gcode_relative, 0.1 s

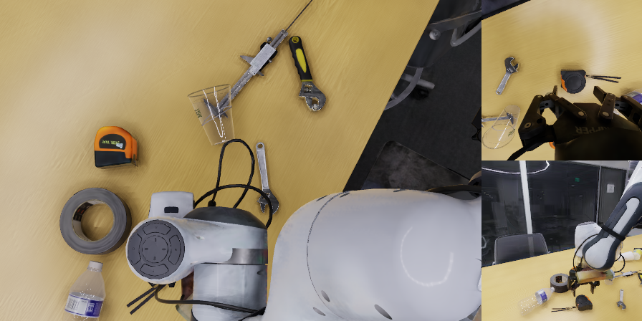R 444 158 67, 1 0 -100, 23 97 0, 84. Camera 346 121 1000, 10 -17 -98, -85 -52 0

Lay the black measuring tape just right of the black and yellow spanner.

G91 G1 X0.0 Y-0.1 Z-6.5 A0.0 B0.0 C0.0 S84.4
